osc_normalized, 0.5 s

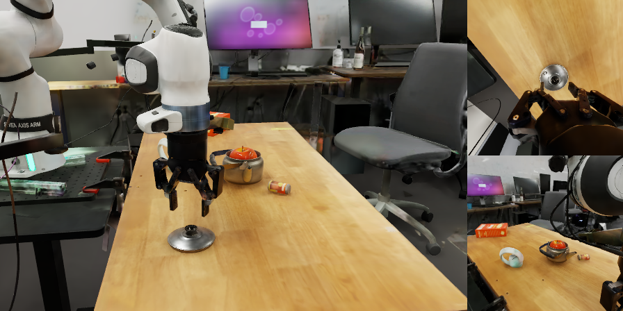R 398 -344 69, -1 1 -100, 89 -46 -1, 62. Camera 399 -1084 435, 11 94 -33, 99 -12 0

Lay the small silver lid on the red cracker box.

[0.002, -0.005, -0.001, 0.000, 0.000, 0.000, -0.50]
